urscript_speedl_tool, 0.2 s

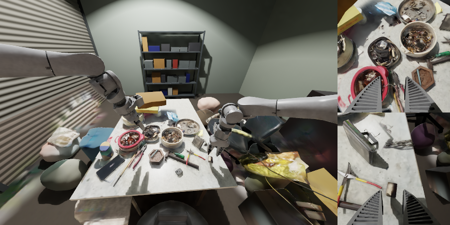R 295 584 400, 0 100 4, 99 1 -16, 47. L -185 413 479, 13 93 36, 77 14 -62, 54. Base. Camera 665, 0 54 84, 100 0 0

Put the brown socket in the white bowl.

speedl(in_tool([-0.039, 0.016, 0.049, -0.03, -0.10, 0.18]), a=5) # right
rq_move(158) # right
speedl(in_tool([0.000, 0.000, 0.000, 0.00, 0.00, 0.00]), a=5) # left
rq_move(138) # left
set_base([0.000, 0.000, 0.00])
